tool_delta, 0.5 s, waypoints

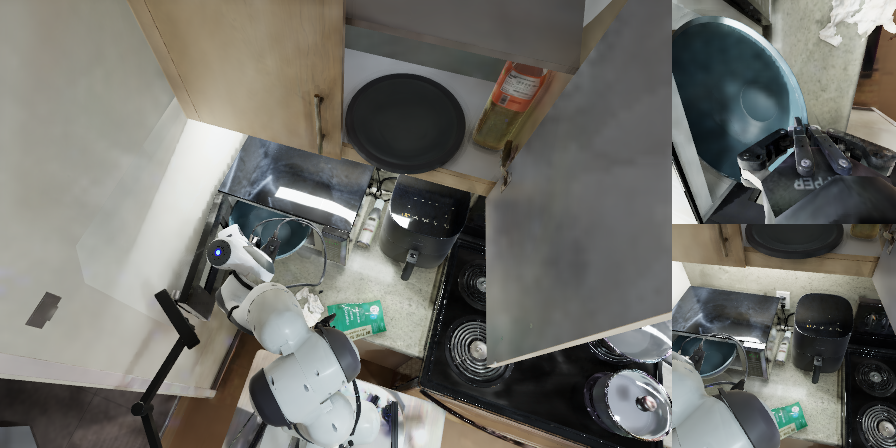R -265 1281 478, 10 94 33, -29 34 -89, 6. Camera 1474, 0 91 42, 100 0 0

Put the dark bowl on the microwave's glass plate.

R497439526499501503495
